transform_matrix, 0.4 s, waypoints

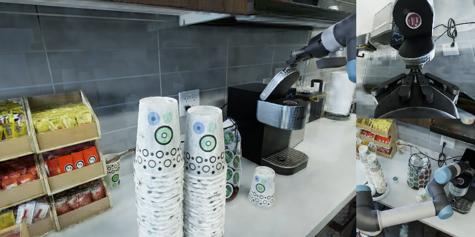R 610 -292 453, 87 -24 -42, 27 96 0, 1. Camera 147 505 503, 81 -50 -31, -53 -85 -3
matrix: -0.405 0.267 0.875 0.610 0.110 0.964 -0.243 -0.292 -0.908 -0.002 -0.419 0.453; gripper: 0.001

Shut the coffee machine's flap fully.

matrix: -0.409 0.268 0.873 0.548 0.113 0.963 -0.243 -0.292 -0.906 -0.001 -0.424 0.390; gripper: 0.000
